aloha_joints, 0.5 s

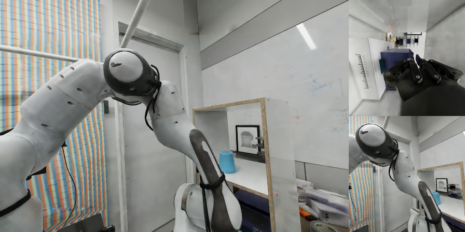R joints -16 42 -5 -126 146 103 -81, 658 -112 -107, 97 23 -9, 9 1 100, 15. Camera 153 -453 247, 56 83 4, 83 -56 -7
[-0.284, 0.725, -0.091, -2.206, 2.548, 1.801, -1.412, 0.17]

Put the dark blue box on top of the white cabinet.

[-0.278, 0.747, -0.082, -2.154, 2.559, 1.833, -1.400, 0.16]
